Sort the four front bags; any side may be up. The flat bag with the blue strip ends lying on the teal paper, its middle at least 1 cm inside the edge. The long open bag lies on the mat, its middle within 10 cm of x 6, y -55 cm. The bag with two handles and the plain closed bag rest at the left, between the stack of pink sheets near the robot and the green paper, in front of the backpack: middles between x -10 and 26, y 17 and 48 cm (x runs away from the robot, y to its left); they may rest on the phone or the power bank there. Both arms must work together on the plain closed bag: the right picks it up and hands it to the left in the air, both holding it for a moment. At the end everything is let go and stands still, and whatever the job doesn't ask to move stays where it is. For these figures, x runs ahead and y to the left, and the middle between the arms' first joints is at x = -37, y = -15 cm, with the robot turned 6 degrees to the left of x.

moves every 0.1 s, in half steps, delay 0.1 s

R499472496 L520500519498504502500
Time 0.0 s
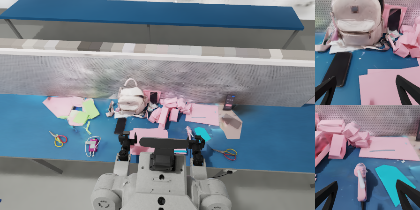C556 R574802387506534594600500494089e561792228 L450802393503534594600502496089e450793235

R497444492 L540496536497508504500
R471428504496494501500 L572496566495516507490
R449426521490490503500 L588490591495522509490
R421468550481484503500e521532582 L599488604492524511487
R403502572481480503500e520536606 L600488607492524511494e487530640
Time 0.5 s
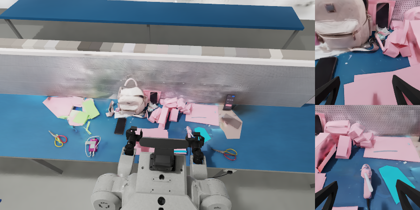C556 R568792387501542591600501498089e562794233 L464804404511540591599506485077e448797247

R400530579478476501500 L606488609492524511489e492524646
R403538577475478503500 L613490614492526513493e499516655
R401532577475478503500 L617490619492528513489e504508664
R394530578475478505500 L622488624492528513494e509500673
R418530567476480499500e697482664 L606488609492524513493e511494653
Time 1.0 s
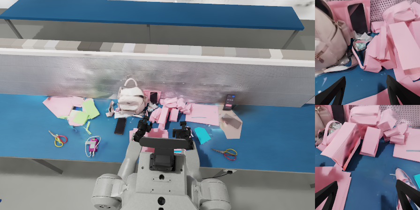C556 R541799404482558579598508517089e569800260 L487805425525548584593512466057e447801276

R435534562476482495500e677472664 L590486595494522511500e514490633
R455528548481486493500e633474631 L557484566497514508500e510490590
R473522533487490494500e590478593 L525482538499506504500e508494547
R497510522493496495500e551484553 L504484513
R507498511
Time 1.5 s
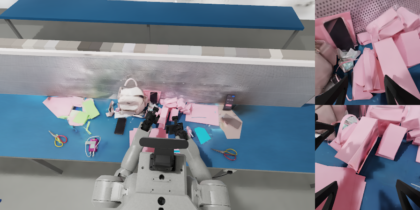C556 R532803411477566572597508524089e589798278 L499803438530551581589516457054e449800295

R506500503 L501502496
R494502497
R492502497
R494502497
R494502497
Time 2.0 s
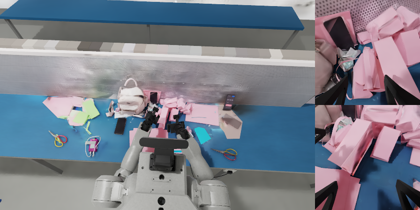C556 R535802413479566572597507523089e592797280 L499803438530552580589516456054e449800294

hold
hold
L511516522
L520534543500504498500
Re540486516 L525546554
Re552482521 L524530558
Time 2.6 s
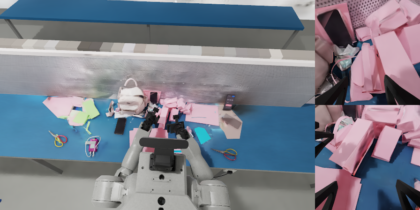C556 R534803412478566572597508523089e593797281 L500811441530554579588515456054e450800296

R506498503 L525518554
R520488515 L528516548
R501494504e534486519 L518508531502502500460
R489504494e532486515 L508500513502502500460
R497504495 L504494503502500500460
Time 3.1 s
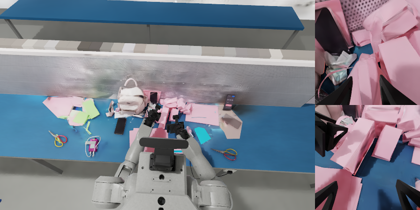C556 R532803411477567571597508524089e598795283 L504816451532553579588514455030e454798305

R514498504 L502494502502500500481
L502496502500500500483
R496502497 L500496502500500500483
R496502499 L502498500500500500483
L491478495
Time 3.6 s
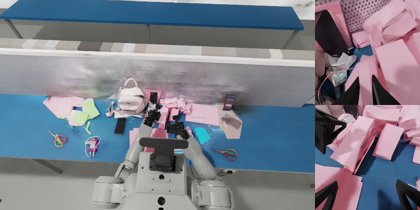C556 R534803412478567571597508523089e601794284 L504815452532553579588515455018e454798306

L481454489
Re538482517 L466436483
Re549476525 L459436478
R491502507506504497500 L430432466
R480504513513514496500 L410434449
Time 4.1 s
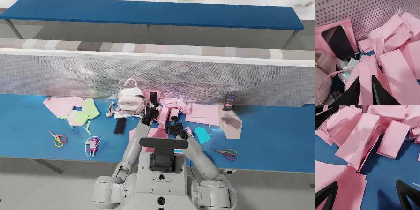C556 R533804411478566571597507524089e604792286 L500801449533551579588515454018e449798304

R432524507516522498500 L383458442500492502490
R393536499520524501500e400536496 L369482440500486502490e450508426
R391540503520528501495 L372502436498484502490e459508418
R395540504520528501495 L378512435496486501490
R419532503516524500500e374526477 L404508446498490500490
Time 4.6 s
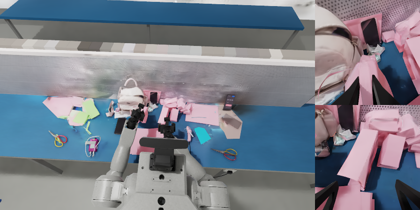C556 R519807416499551586600499502085e587798286 L470791436524551583592516463018e437799291

R437524501510516501500e385520468 L427504460498492500490
R464520495503510505500e429510472 L461504478
R469516488 L491504491
R489512490
R499510494
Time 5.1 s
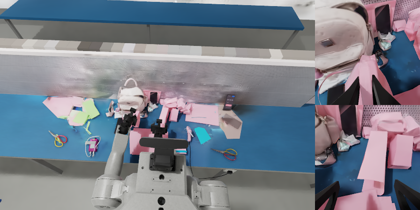C556 R509810418507545589600499492084e568801283 L457794429520552583593516468018e431799282

R497508494
R495506495
R495502495
R496502497
hold
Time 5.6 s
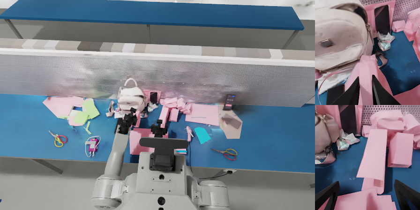C556 R509811417507545589600500492084e568801283 L457794429520552583593516468018e431799282

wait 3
R509516519500514500500 L474502500
R519530539500526500500 L447502501
R513538550498524500500e404500507 L405506503500498502490
R506520557502516500500e404496509 L366506504501494504490
R503518551502508502500e428494512 L354512502499494504490
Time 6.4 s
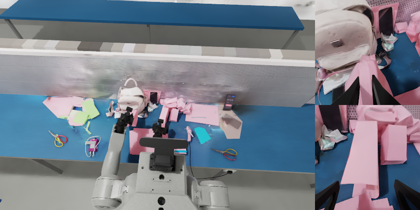C556 R514818423521545587598497478084e561801284 L447791430521551583593514467018e426798282

R496524544 L363516499
R494516525498498502460 L367514500
R504502513500500500460 L365512500500498502490
R503492506502500500460e477498493 L361516501
R499494504502500500460e473498488 L367524500498496502490
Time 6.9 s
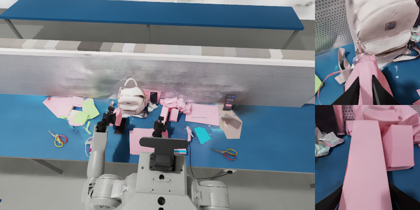C556 R514822430522546586597498476054e552800287 L414793431519551584594514470018e411793280

R500496502500500500460 L403552499
R491502495498498500460 L437574499
R500494502523500495460 L472582498
R505482509548500488490 L497586494
R503488505534498490490e506502485 L501564494
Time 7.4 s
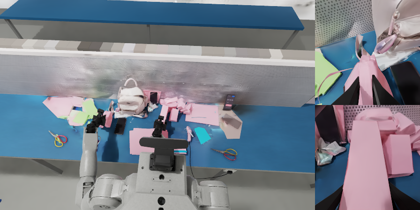C556 R514817432523534591597501475053e550800286 L394805432517551584595515471018e405790280

R510508499507500495490e490500486 L501544496
R513474494498502498490 L496522497
R496436487500496498490 L494508499
R502394474504486501490 L496502499502498502540
R513376463502480500490 L496502499502498502540
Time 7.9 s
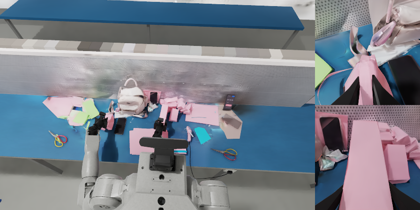C556 R514812430521527594598499479053e553801282 L396813431518552584595513471020e407791279

R521394463502482498490e530504460 L496502499500498502536
R520422468500488498490e517502468 L496502497500500502515
R513466482 L496502497
R499486492
R500498500
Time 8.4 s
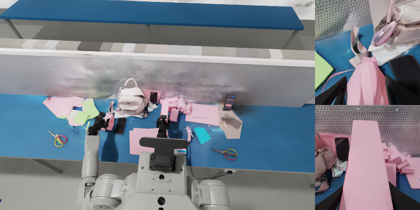C556 R517791423511526596599499489053e559802277 L395813431518552584595514471058e407791279

hold
hold
hold
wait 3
R522486487500498500490 L496484473
R544472472500496500490 L489466446
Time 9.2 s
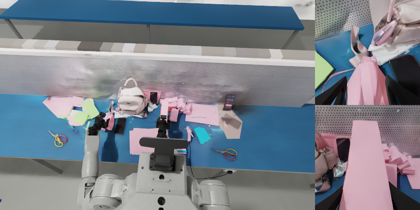C556 R517791423509526596600499490052e562802275 L396813430518551584594515471058e407791276

R580452448502494500490 L519456418494500497507
R606444436500494498490 L547454408488500496507
R615444429500494498490 L593450410487502492515
R611448426500492498490 L619454413485502490512
R609458424498494500490e584476417 L625456414484500488517
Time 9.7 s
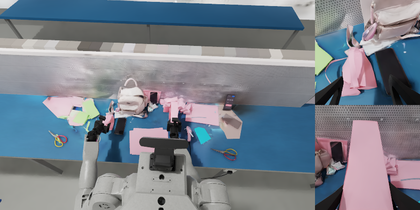C556 R537779411505525597600500495052e576800264 L405800412518556581595511471071e408790263

R613468425e579470410 L625454414484500488511
R615484425 L598460431487500490511
R613494425496500499490 L576468448491500493506e412448464
R618502423494502499490 L536488473494500497500e392442479
R617504427494504499490 L513498482494502503500e391442487
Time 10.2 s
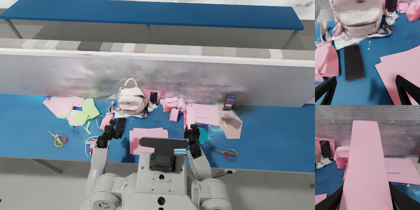C556 R566772394504527596600500496052e594793244 L430792397524562575596499471089e413791253

R572504447e530460427 L502498488495502505500e420456495
R572506449e524460429 L501498494
R549504464
R577500454498504500490 L506502499
R599506441494504501490 L504500499e468480500
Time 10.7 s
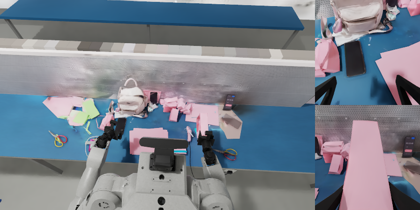C556 R586772383505529596600500495052e602782226 L429792395521565573596501471089e399783252

R627502427494506499490 Le456472500
R626520420494504499490e495434402
R622530418494504501490e472444409 L496498501
R610566418488506502490 Le467476502
R591602424484506502490 Le453468504
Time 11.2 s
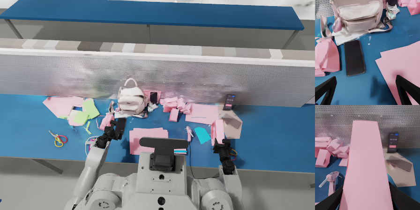C556 R614773367508531595600498492052e603771209 L429792395522565573596501471089e394780252

R540628443481500503490e444496466
R520632458484502502490e431520487 L496502499
R508630473487504504490 Le463470503
R499626480489502507490 Le451460505
R505596491e458528514
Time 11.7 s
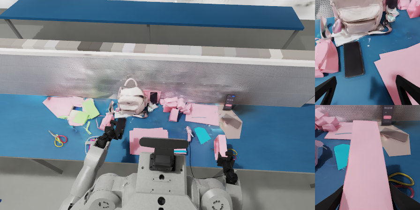C556 R622805355508545589600500491052e592769201 L430792395522564573596500471089e389776252

R508576499e451536520 L496498501
R503552506 Le461466507
R497536506 Le448454511
R501512506e483514510
R501502506e483512508 L496500499
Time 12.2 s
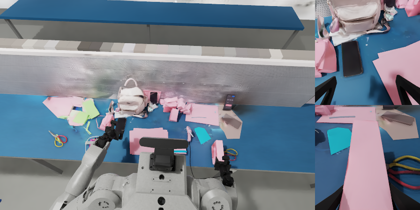C556 R622821353508547588600500491052e586773203 L430792395523565573595500470089e381770254

R501494506502502500539
R499498504502502500539
R501498504500500500535
R502496502500500500514
R502496502
